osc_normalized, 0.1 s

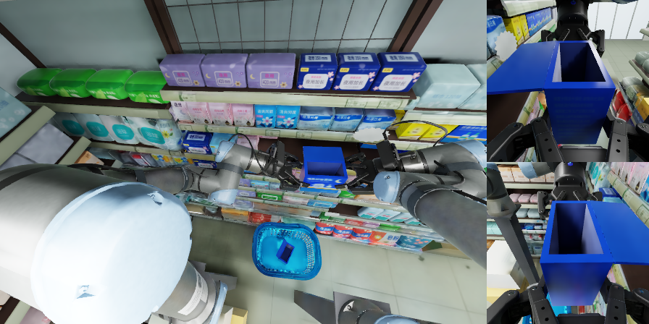R 405 -201 193, -4 85 -53, 100 5 0, 63. L 399 -105 189, 4 -92 -39, -100 -4 0, 63. Camera 68 1 765, 53 18 -83, 19 -98 -10

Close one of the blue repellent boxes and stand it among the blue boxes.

[0.007, 0.001, 0.001, 0.000, 0.000, 0.000, -1.00, 0.000, 0.000, 0.000, 0.000, 0.000, 0.000, 0.47]
